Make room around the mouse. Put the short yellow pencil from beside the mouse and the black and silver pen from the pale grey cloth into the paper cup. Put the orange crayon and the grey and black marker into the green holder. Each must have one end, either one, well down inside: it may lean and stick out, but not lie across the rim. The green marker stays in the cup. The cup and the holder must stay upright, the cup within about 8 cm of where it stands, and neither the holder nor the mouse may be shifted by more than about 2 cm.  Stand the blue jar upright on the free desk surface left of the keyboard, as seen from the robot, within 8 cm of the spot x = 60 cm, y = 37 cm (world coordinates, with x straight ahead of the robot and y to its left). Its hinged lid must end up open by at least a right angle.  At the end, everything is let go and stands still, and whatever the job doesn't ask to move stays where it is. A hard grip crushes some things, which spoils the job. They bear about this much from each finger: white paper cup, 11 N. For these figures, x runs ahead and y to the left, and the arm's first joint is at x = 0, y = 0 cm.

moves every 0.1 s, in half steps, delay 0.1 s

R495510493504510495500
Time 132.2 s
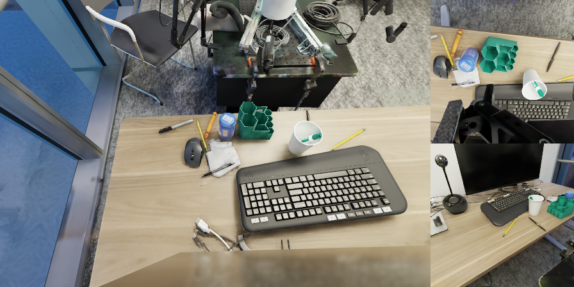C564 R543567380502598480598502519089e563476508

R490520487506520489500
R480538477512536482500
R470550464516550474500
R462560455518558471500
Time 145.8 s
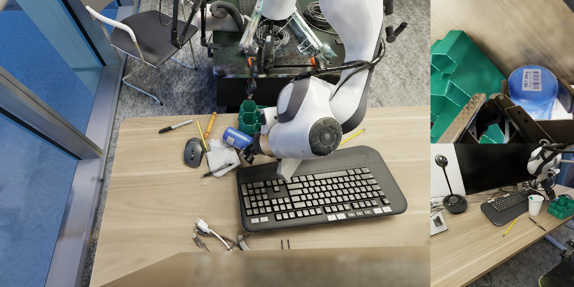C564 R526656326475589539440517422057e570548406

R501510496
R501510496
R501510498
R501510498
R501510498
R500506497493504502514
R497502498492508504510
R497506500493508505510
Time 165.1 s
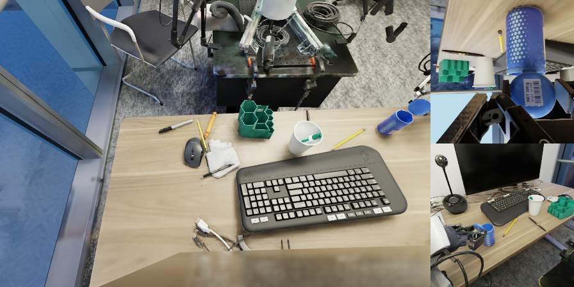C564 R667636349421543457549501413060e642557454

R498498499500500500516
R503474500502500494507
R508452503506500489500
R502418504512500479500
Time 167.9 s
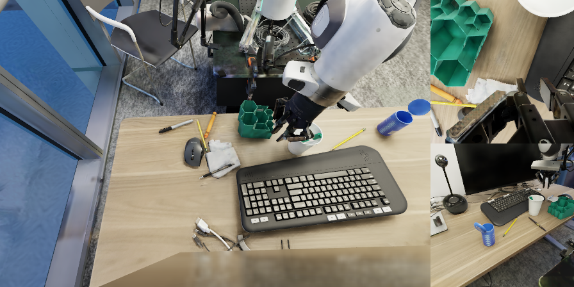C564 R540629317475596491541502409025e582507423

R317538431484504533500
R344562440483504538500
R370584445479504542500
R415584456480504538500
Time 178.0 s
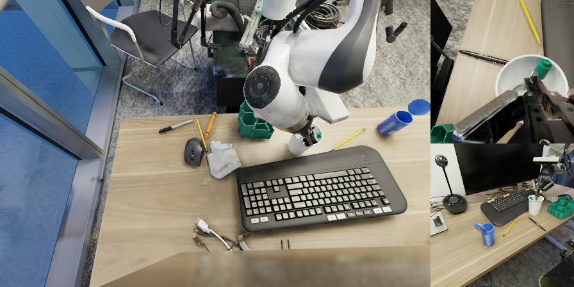C564 R571634326560577520526505403007e557522414

R502504478491498498493
R501502480491498498516
R501504483491498498516
R501506486494500498515
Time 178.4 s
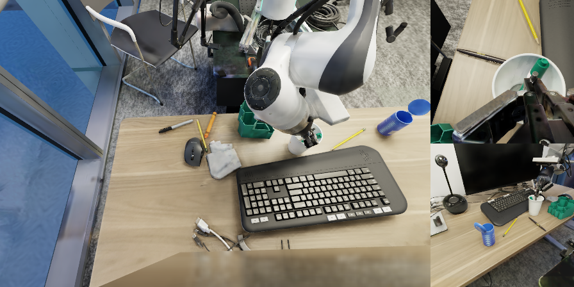C564 R572634325560578519526503404012e557523413

R499506492496500499507
R498504496
hold
hold
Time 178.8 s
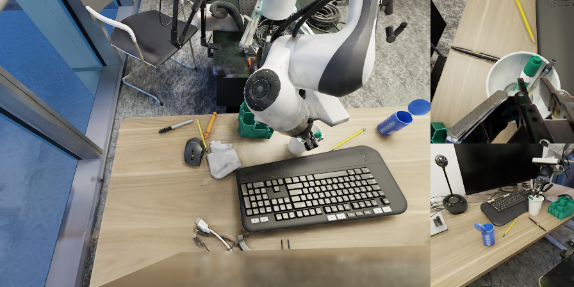C564 R572635323560578517526501404023e557523413

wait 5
R488478498
R477456494
R450430499496496505500
R430408508494490508500
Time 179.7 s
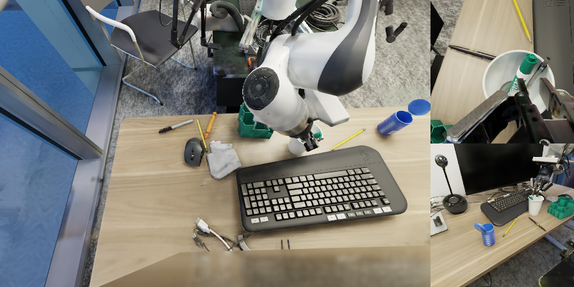C564 R570633321560578516526499403023e556523413

R402420537485476522505
R386440560476464530505
R381466579470456538506
R382486590466454542500
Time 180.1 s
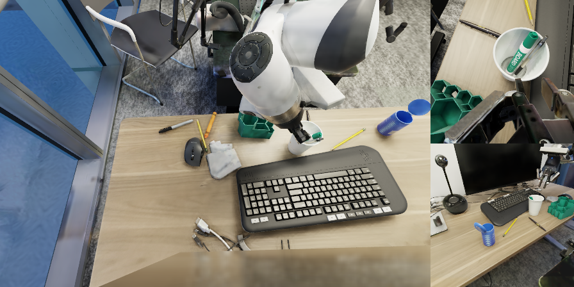C564 R555624321551585513537492407028e554516417

R387502597464452545505
R392508601464452545500
R394516605464452545505
R394520605464452545500
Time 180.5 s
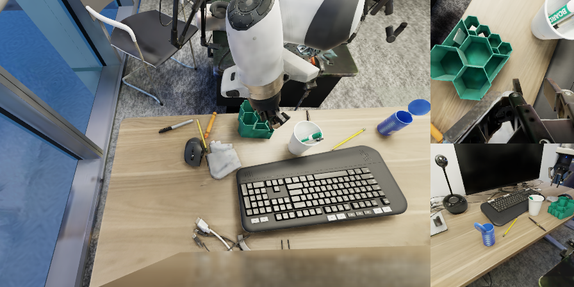C564 R536625329528596503559485421033e556504424

R393530606462450544500
R392538603462450544500
R394550602462450544500
R393560596464450543500
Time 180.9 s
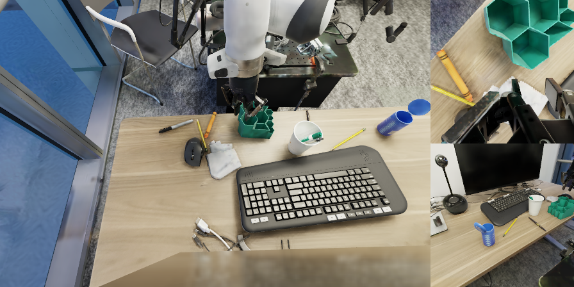C564 R518632339506599486579486440036e555497431

R402568588466454539500
R409568576469458536500
R435550553479470527500
R451540535485476519500
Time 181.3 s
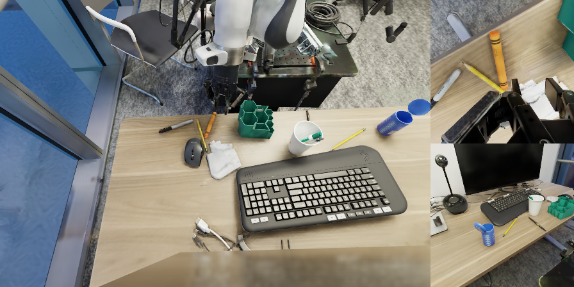C564 R503643351492594468592495461036e543499434

R463534521488480516500
R481522508491486511500
R492514504495490506500
R502506501498492503500
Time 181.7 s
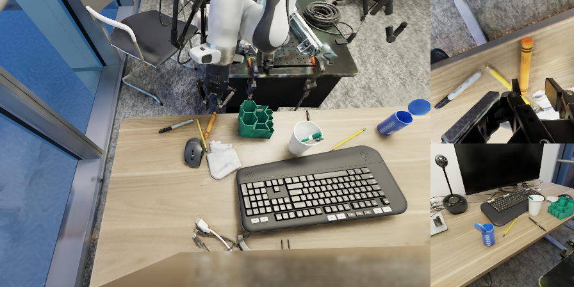C564 R496648355488591461595499468036e529504437

R505498497498494503500
R504496498498494503500
hold
R502500504
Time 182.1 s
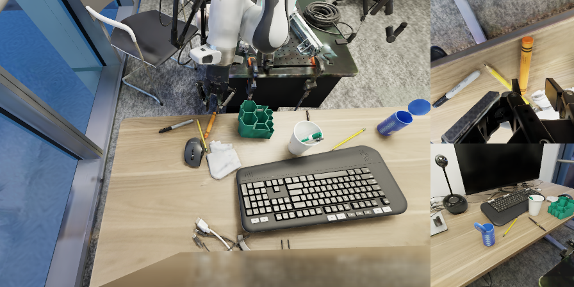C564 R496648354488591460595499470036e527505437

R501502506
R499502504
hold
hold
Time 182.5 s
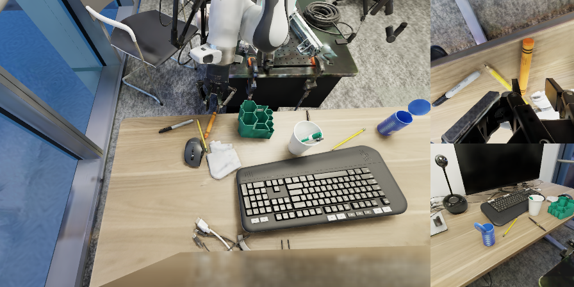C564 R496649355488591460596500471036e527505438

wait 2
R502514501
R500530503
R501544506501502498500
R499554504
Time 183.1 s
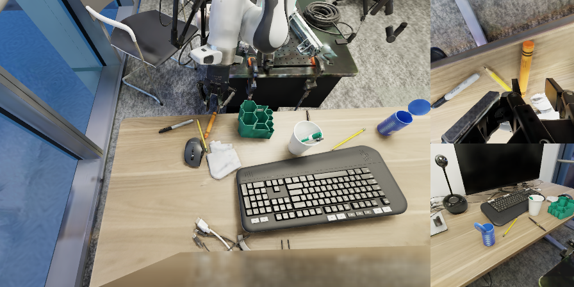C564 R497650355488591460596500471036e526506437

R498550499
R495542491
R494532488
R493524487
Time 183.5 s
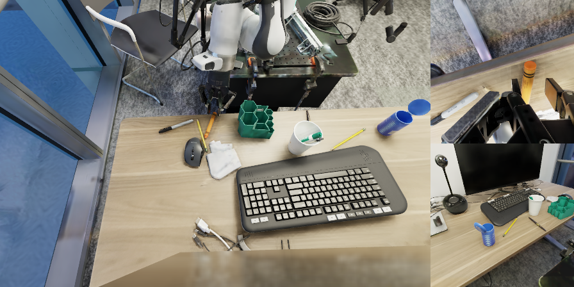C564 R497657357488591461596500471036e523511435

R493518487
R493516489
R493514489
R493512489
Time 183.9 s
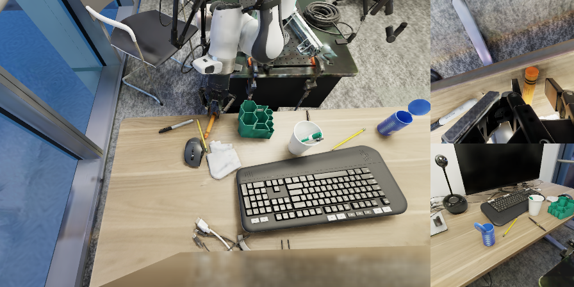C564 R497660357488591461596500471036e521513434

R493510489
R495506491
R495504491
R495502491
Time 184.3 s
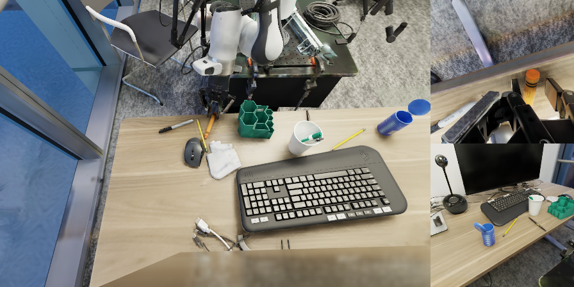C564 R497661357488591460596500471036e521514434

R493502492499502502488
R495502493500502500488
R498502496500502500490
hold
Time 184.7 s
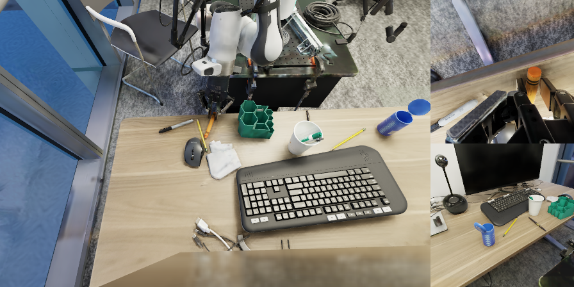C564 R497661356488591460596500471024e521515434

hold
hold
hold
hold
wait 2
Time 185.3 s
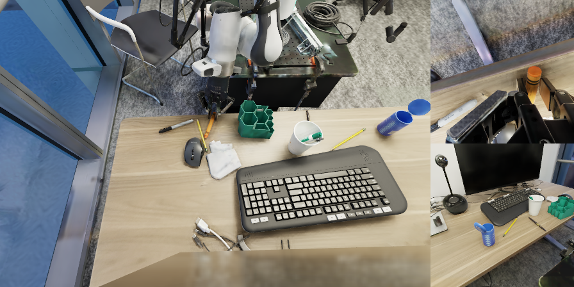C564 R497661355488591460596500471024e521515434

R499500502500502500476
R498500503500500500476
R498500503500500500479
R498500503500500500486
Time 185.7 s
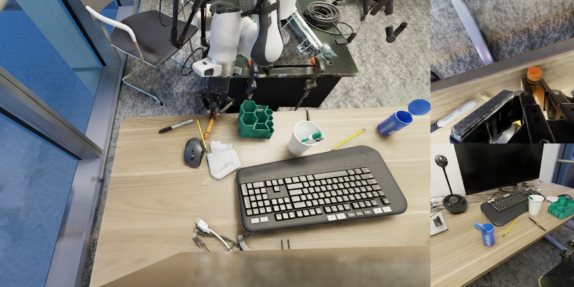C564 R497661355488591460595500470014e521515434

R499498502500500500487
R499498502500500500487
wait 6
R499478502
R502456501501502498490
R510426503513510487490
R525400504524518476490
R540382501533524465490
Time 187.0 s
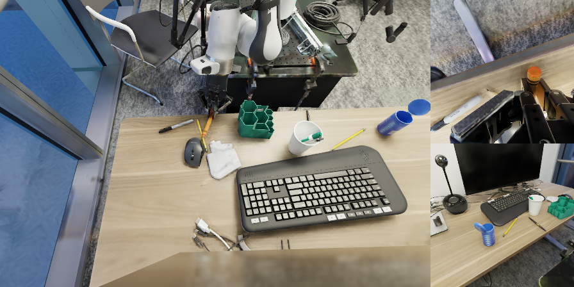C564 R495658356489592463594498467014e525511434

R553370491537530460490
R562378493539532457490
R557398505542534457490
R547420515545534456490
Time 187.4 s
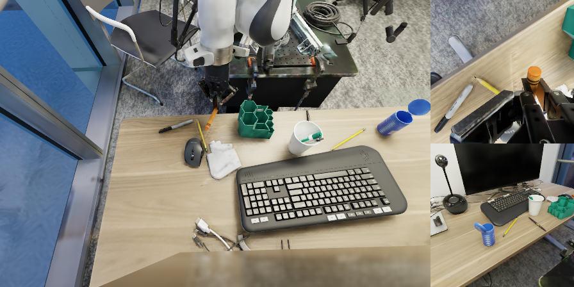C564 R502640354504598481587487452014e545497434

R539432518548534456490
R539440515548532456490
R541444510546532458490
R545452505546530458490
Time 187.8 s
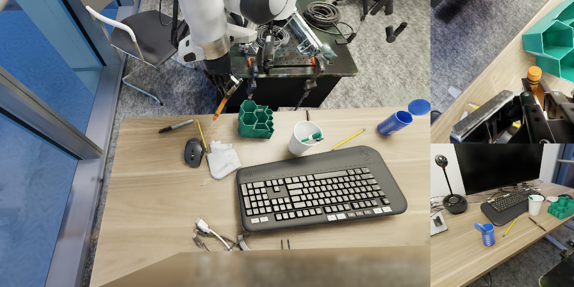C564 R510627356526596499572480433014e548495436

R546462500548530459490
R545472498548530456490
R549478493546532455490
R551484490547534453490
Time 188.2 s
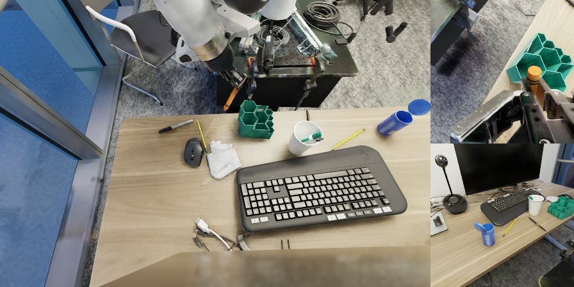C564 R518618357547587514555483418014e545498433

R556486488547534453490
R556488488543532455490
R554490487542528457490
R544492489534522463490
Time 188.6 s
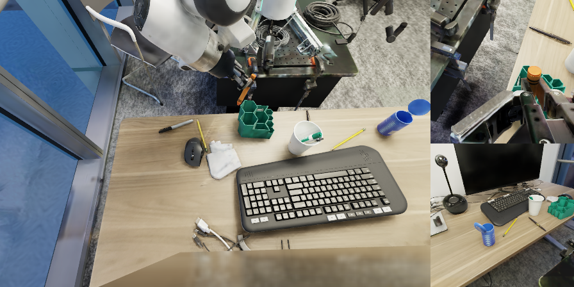C564 R526614357568570520536492407014e540507428

R533494491528518471490
R519496492518510481490
R509498495510506487490
R507498495506502492490
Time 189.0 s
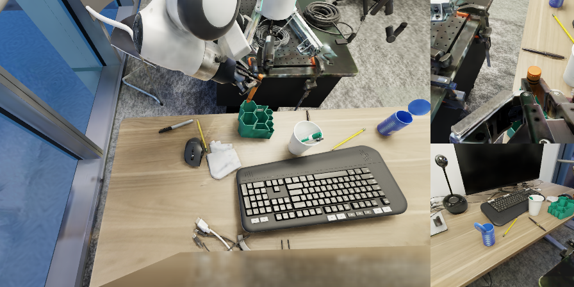C564 R531614356578559522527499404014e536512425

R505498497505502494490
R507498498505500494490
R506500499503500492490
R503502500502500494490
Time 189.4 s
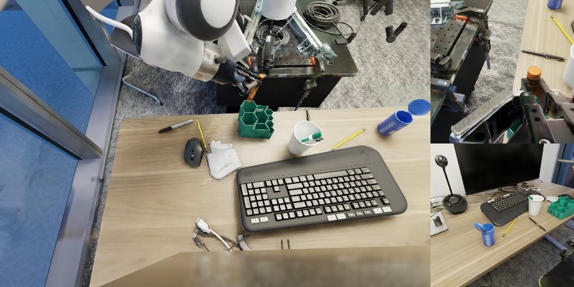C564 R532613356579558522527500404014e536513425

hold
hold
hold
hold
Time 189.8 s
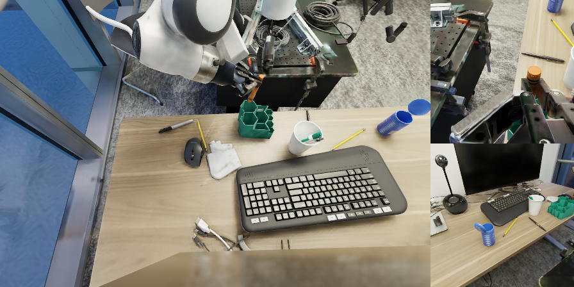C564 R531614356580555522526500404014e534515425

hold
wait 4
R500514503
R500530503
R499556502
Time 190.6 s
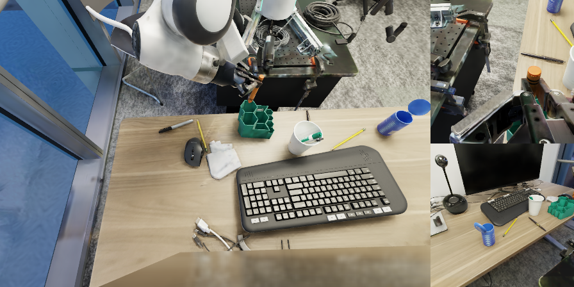C564 R532614356580555522526500404014e534515424

R497578500
R495594496
R493600492
R490590490493498502490
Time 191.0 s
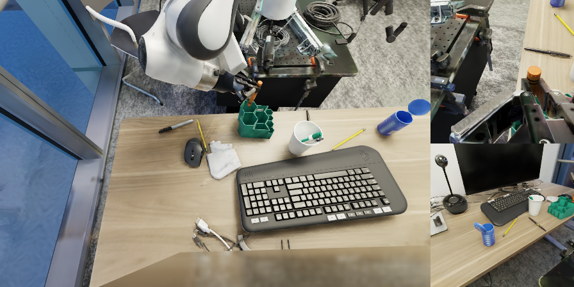C564 R532622357581554523526503403014e533519422

R489578488493498502490
R489562488493498502490
R489552488493500502490
R490536487493500502490
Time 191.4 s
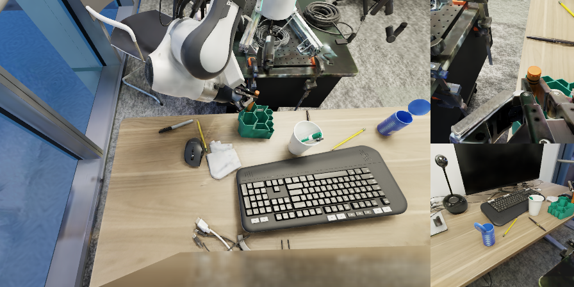C564 R532633357580554524526504404014e532526420

R489524488493500502490
R490516490493500502490
R492512491493500502490
R493512492493498502515
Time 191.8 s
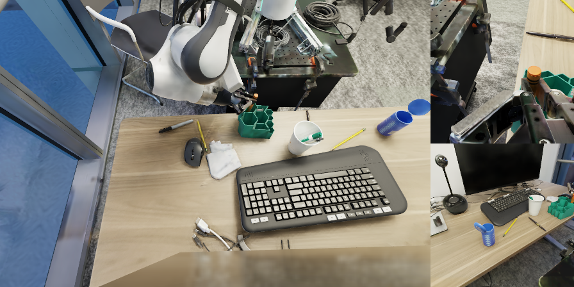C564 R532635357581554524526504404014e532528419

R493512492493498502515
R495512493493498502515
R495510496496500502507
R497506500
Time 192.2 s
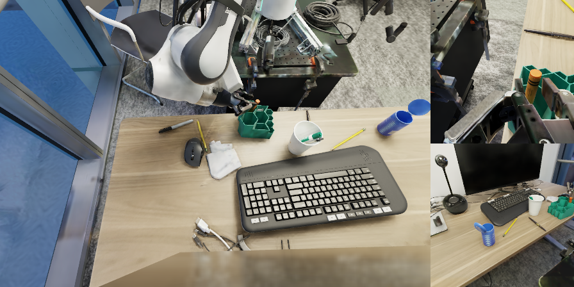C564 R531636356580556523526501404029e531528419

hold
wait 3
R487482497
R472466493
R443446488498498506500
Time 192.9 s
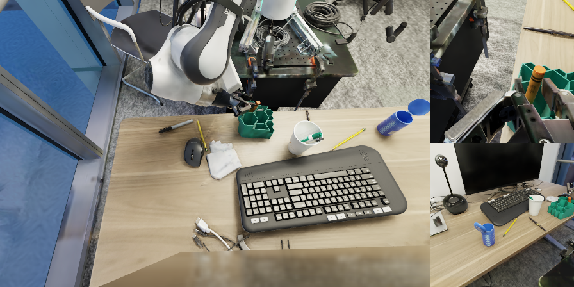C564 R530636355580556522526500403028e531528420

R419428487497498513500
R400442494492494532500
R392460501490494548500
R397482505484492562504
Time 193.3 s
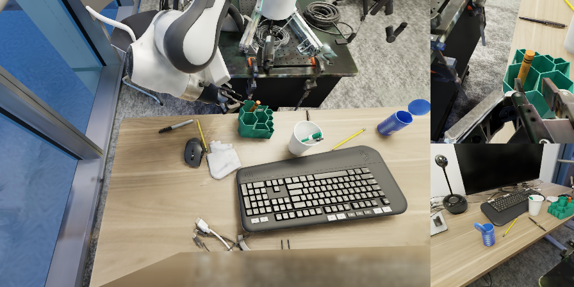C564 R518630352574564518526497403028e530526421

R405498507482490568500
R415510514484488569505
R418516519484488569500
R417524524482490568500
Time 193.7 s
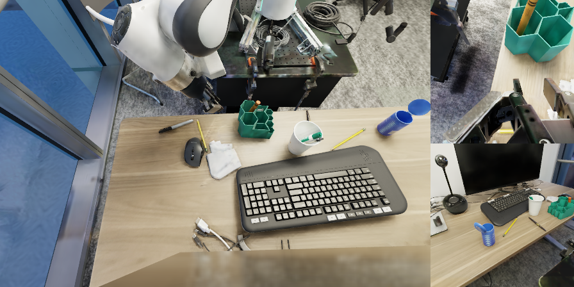C564 R500632348548587512530496405033e535518423

R415530527482490568500
R412538530481490566500
R412542530481490566500
R416546528482490565500
